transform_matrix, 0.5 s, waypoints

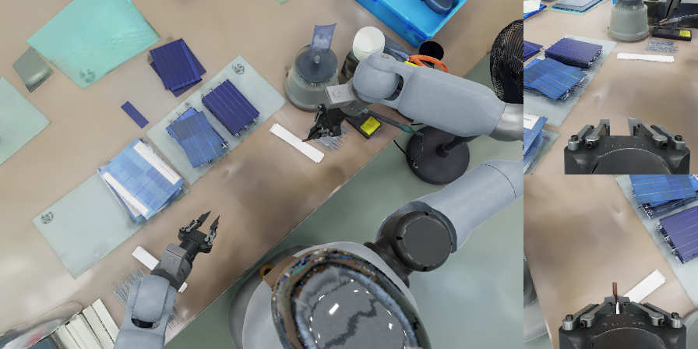R 326 -315 141, 15 36 -92, 93 -37 0, 5. L 333 26 106, 32 -72 -62, -92 -39 -2, 26. Camera 110 41 1176, 21 -17 -96, -64 -77 0
right matrix: 0.338 0.930 0.146 0.326 0.855 -0.368 0.364 -0.315 0.393 0.002 -0.920 0.141; gripper: 0.005
left matrix: 0.228 -0.921 0.317 0.333 -0.572 -0.390 -0.721 0.026 0.788 -0.017 -0.616 0.106; gripper: 0.026

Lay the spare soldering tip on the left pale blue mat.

right matrix: 0.297 0.944 0.143 0.332 0.851 -0.330 0.408 -0.183 0.433 0.001 -0.902 0.119; gripper: 0.000
left matrix: -0.059 -0.996 -0.065 0.344 -0.632 0.087 -0.770 -0.050 0.773 -0.004 -0.635 0.118
